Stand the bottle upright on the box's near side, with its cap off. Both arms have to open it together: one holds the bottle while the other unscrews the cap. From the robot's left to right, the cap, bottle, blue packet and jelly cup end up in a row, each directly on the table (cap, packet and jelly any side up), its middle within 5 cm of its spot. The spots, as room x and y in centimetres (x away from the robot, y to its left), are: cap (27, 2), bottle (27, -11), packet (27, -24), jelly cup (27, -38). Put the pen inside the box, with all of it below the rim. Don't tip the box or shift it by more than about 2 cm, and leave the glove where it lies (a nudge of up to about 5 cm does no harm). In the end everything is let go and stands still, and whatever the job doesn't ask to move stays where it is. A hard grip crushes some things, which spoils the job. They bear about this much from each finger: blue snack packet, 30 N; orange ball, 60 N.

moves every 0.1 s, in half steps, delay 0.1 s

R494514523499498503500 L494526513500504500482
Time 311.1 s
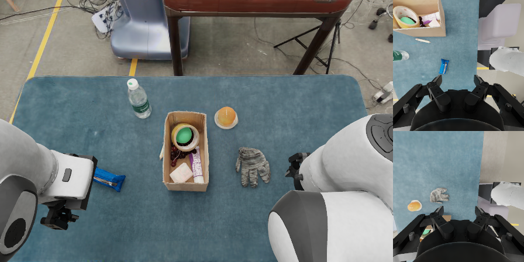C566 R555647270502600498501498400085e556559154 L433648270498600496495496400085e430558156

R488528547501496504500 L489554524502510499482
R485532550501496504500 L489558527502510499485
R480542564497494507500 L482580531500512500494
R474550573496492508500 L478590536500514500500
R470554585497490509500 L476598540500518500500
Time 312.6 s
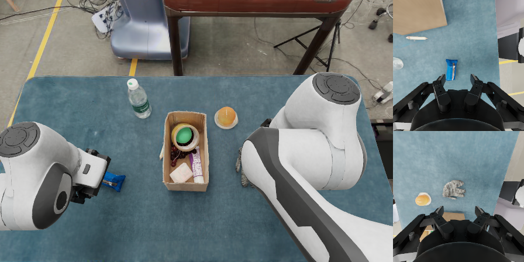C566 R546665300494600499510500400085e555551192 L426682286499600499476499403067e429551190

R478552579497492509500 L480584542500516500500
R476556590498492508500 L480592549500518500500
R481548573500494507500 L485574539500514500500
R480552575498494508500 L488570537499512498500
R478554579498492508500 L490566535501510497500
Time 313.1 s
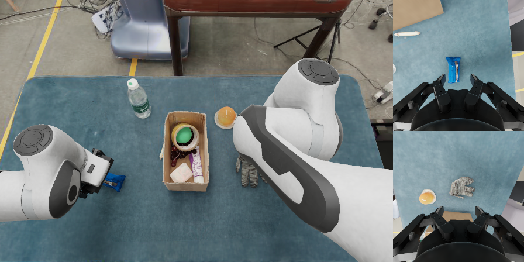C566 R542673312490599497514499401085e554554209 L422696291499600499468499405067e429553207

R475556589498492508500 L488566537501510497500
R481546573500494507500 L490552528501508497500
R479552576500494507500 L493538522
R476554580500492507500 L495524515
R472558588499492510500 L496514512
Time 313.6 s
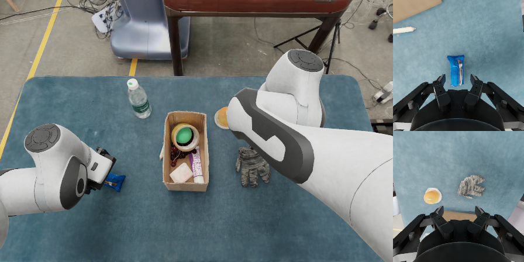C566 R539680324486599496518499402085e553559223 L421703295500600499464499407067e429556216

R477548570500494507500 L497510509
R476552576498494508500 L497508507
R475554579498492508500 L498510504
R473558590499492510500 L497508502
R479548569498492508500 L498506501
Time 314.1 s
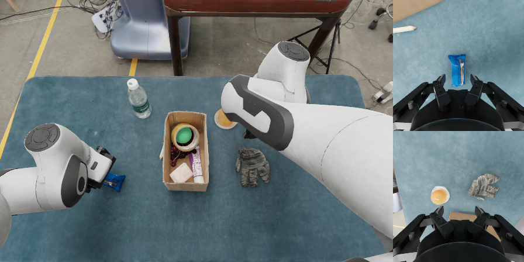C566 R536686335483599496521500402085e552565234 L421703296500600500463500407067e429556218

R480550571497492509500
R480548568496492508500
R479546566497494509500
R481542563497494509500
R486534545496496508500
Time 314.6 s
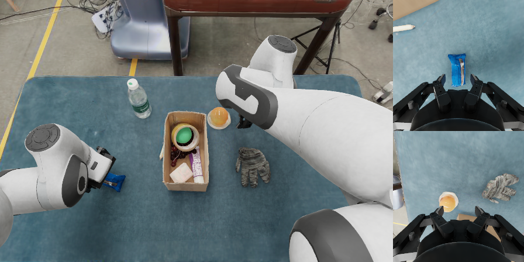C566 R532694347481598496525501403085e551574245 L421704296500600500463500407067e429557219

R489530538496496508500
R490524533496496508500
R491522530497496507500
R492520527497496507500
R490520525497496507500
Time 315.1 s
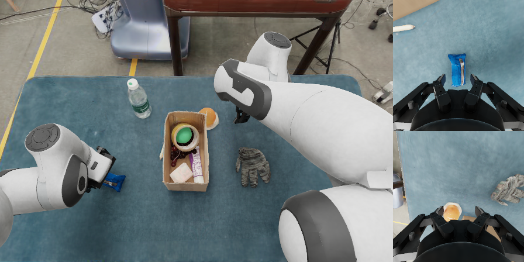C566 R531697352480598495526500403085e551580250 L421704296500600500463500407067e429557219

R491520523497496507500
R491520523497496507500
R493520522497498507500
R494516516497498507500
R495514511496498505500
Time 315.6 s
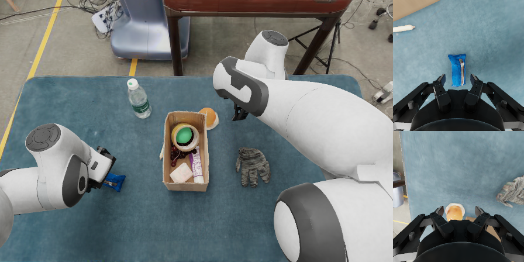C566 R530699356479598495527501404085e551583253 L421704296500600500463500407067e429557219

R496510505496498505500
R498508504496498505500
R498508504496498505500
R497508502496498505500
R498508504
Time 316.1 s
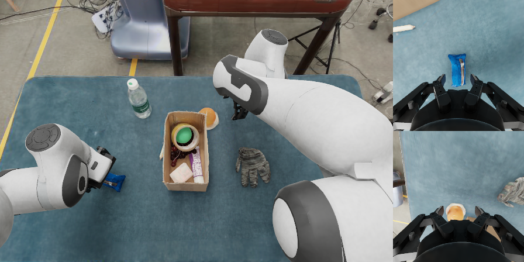C566 R530700356478597494527500404085e551584254 L421704296500600500463500407067e429557219

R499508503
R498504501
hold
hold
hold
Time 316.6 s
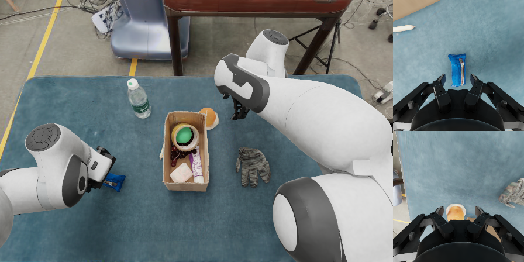C566 R530701357476597493528499404085e552586255 L421704296500600500463500407067e429557219

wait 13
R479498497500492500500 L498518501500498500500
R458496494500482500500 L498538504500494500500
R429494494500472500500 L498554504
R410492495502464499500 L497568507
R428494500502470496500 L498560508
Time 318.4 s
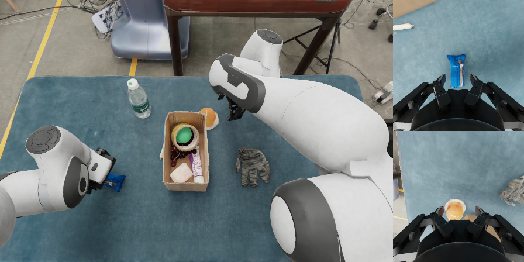C566 R523700355475596490535500406085e551586255 L421706295501600500465500406067e429557220

R438498505502472496500 L499554510
R448502508502472496500 L502546513
R469506511502480496500 L502534518
R484510515502486496500 L502526518
R495514515502492496500 L500520519
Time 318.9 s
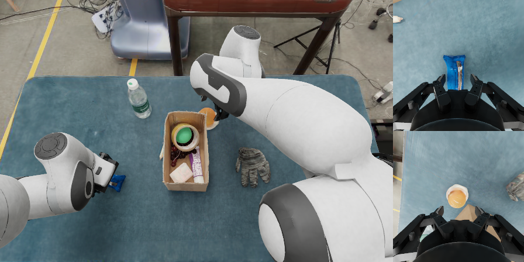C566 R511697353477597487550500413085e547586255 L421713294500600499467499406067e430560226

R501516516501494497500 L499518517
R503514515 L499518517
R503514515 L499516517
R500512514 L498516516
R499510510 L498512511
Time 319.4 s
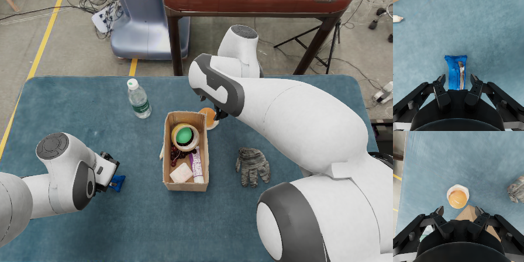C566 R511698354478597487551500414085e547587255 L421714295500600500466500406067e430561227

R499504506 L496508508500502500479
L495502503500500500479
L497496502500500500482
R499496498 L499494498500500500492
L501494497
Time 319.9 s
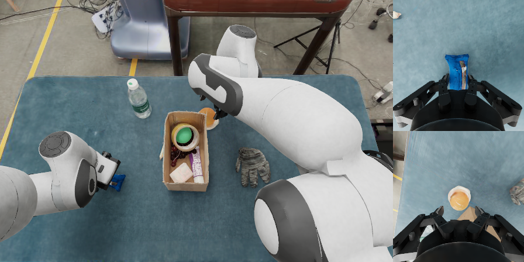C566 R511700355479597487552500415085e546589257 L421716296500600500466500406046e429562230

L501496497
L501496497
L501496497
L501496497
L501496497
L501496497
L501496497
L501496497
L501496497
L501496497
L501496494
L501496494
L501468494
L501438494
L501432494
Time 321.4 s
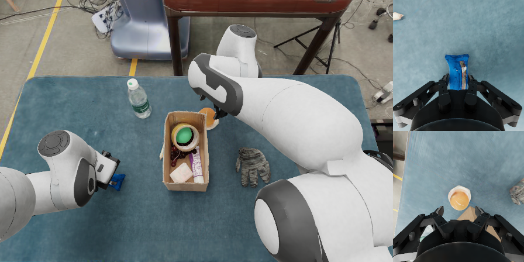C566 R511700356479597487552500415085e546589257 L421714297500600499465499406047e429561228

L503416493501500502500
L506410487
L511404483501500502500
L509422485
L521424477
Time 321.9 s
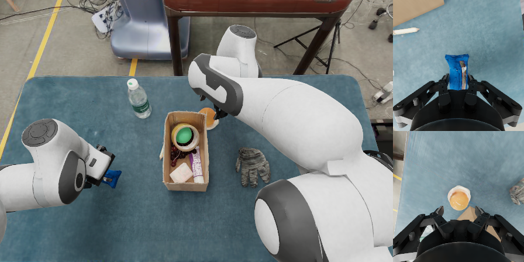C566 R511700355479597487552500415085e546589256 L422699296501600499463500407047e429555215

L532428469
L543424464501498502500
L541438471
L552448463
L561458455501500502500
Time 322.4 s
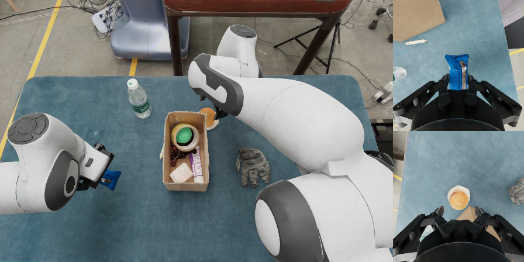C566 R511699355479597487552500415085e546588256 L426685292501600500461500408047e429552199

L573464447
L561472455
L565482453
L570492449501498502500
L578498444
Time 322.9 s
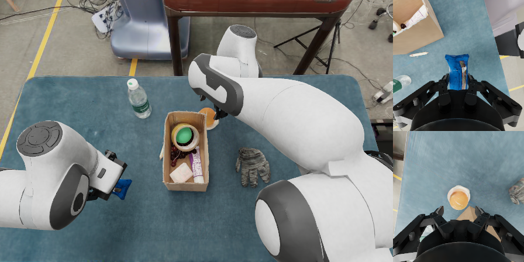C566 R511699355479597487552500415085e546588256 L437680285500600499459499409047e430551187

L569500452
L572504453502498499500
L576508452
L586512448
L575512458501496494500
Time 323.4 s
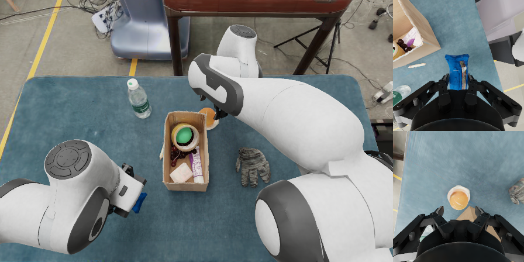C566 R511699355479597487552500415085e546588256 L449681276498600499457498410047e431552180

L579512460504496495500
L583514462504496495500
L593516460504496495500
L583514469504496495500
L585514473506496494500
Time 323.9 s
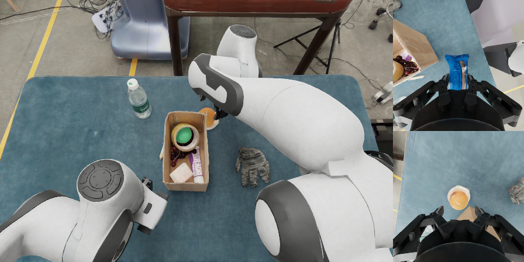C566 R511699355479597487552500415085e546588256 L462683267497600498456497410047e431552177

L589516475506496494500
L599520473504496495500
L587520479504496495500
L593524482501496494500
L599524487500496493500
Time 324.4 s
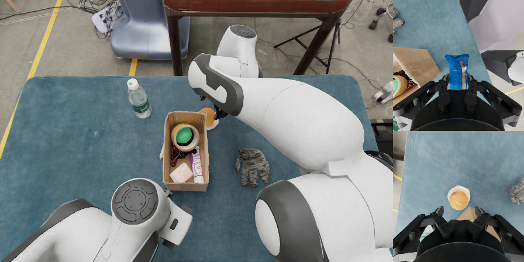C566 R511699355479597487552500414085e546588256 L476685260497600500454499411047e432552178

L610526489500496493500
L599522494500496493500
L606524497498496494500
L611526501498496494500
L622528503498496494500
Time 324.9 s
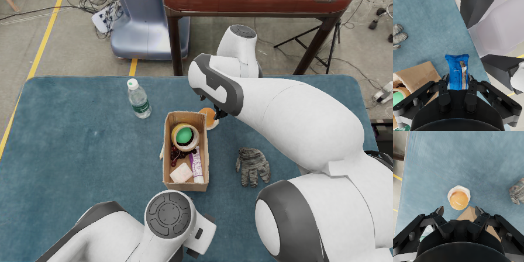C566 R511699355479597487552500414085e546588256 L489687258497600501453499412047e436552183

L607526506498496494500
L608532508498498494500
L609538509
L616542509
L603540507
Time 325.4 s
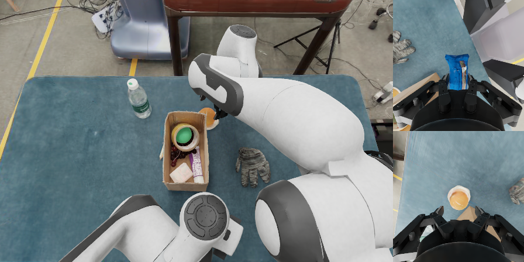C566 R511699355479597487552500414085e546588256 L504690257498600501452500412047e442552194

L601554508497498495500
L598566507
L598578507
L587570505497498495500
L574574504497498495500
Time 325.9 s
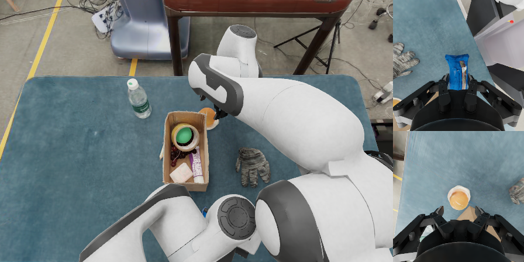C566 R511699355479597487552500414085e546588256 L516697258498600501451500413047e448555206

L559574506497496495500
L548570507498496494500
L540566507498496494500
L538558506499496496500
L535546506499494496500
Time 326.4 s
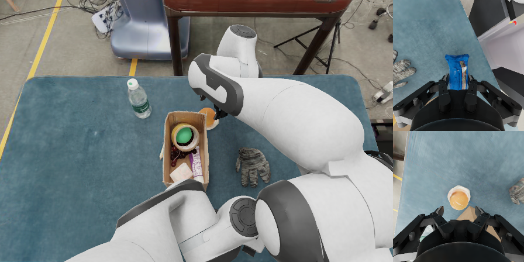C566 R511699355479597487552500414085e546588256 L521706258498600500450499414047e454560217

L534540504501494494500
L532536505501496494500
L527536504501496494500
L527536504499496496500
L525538505499496496500
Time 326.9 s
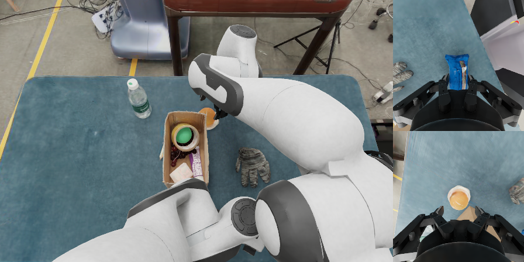C566 R511699355479597487552500414085e546588256 L522710258498600500450499413047e457562221

L525536505501496494500
L527530504501494494500
L526526502501494494500
L526520502502496496500
L524518503
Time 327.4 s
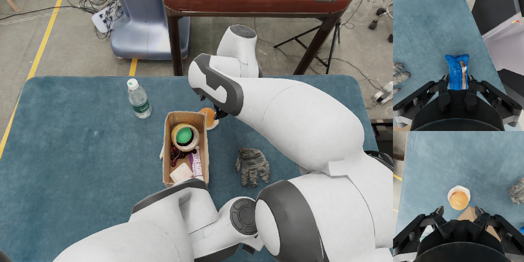C566 R511699355479597487552500414085e546588256 L522713258498600499450499413047e458564223

L524518503502496496500
L520516501
L513514501
L507508503
L502502503
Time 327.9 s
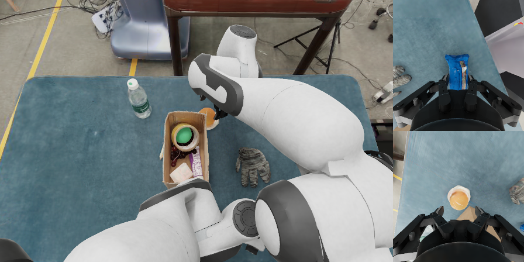C566 R511699355479597487552500414085e546588256 L525715258500600500451500413047e460565224

hold
hold
hold
hold
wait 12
R497524499 L499498498500500500517
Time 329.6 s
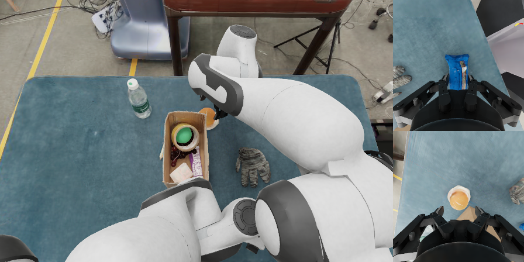C566 R511699355479597487552500414085e546589256 L525715259500600500452500412047e460565225

R496550498 L498498497500500500517
R496570498 L498498497500500500515
R498582497 L496498498498500501506
R498572497 L492470498496490498500
R499556498 L487442499494482494500
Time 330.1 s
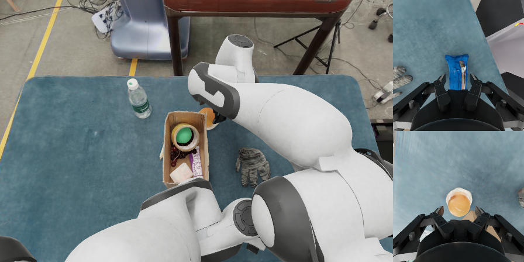C566 R511710355479597487551500414085e546593259 L526715258500600500452500412064e459564223

R498532501 L484440498494482494500
R498512504 L464430500493480493500
R499500506 L446426498492476491500
R499496506 L432422495491472489500
R499496506 L440442496494480494500
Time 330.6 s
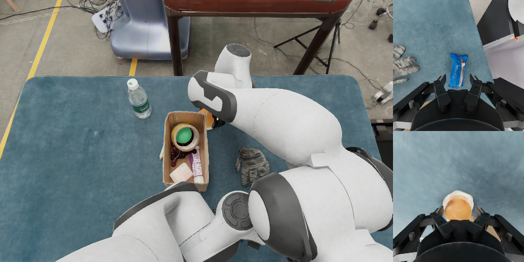C566 R511715354478597487550499414085e546595260 L524704259507600497466500406064e453559216

R501496504 L432446495496482493495
R501498504 L428448490494480492495
L419444489493478490495
L432454492496484493500
L429454494497482492500
